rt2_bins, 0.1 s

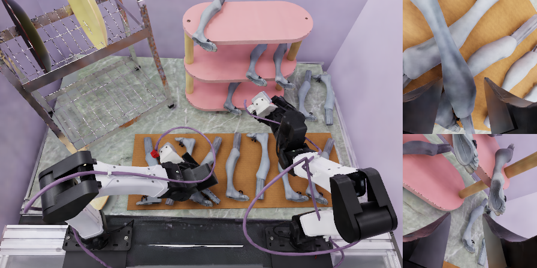R 400 -246 179, 98 15 -14, 20 -62 76, 44. L 188 21 55, 67 -3 -74, 50 -73 48, 58. Camera -184 19 944, 52 -2 -86, 0 -100 3

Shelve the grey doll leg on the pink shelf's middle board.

0 128 128 128 128 128 128 62 128 128 128 128 128 128 205
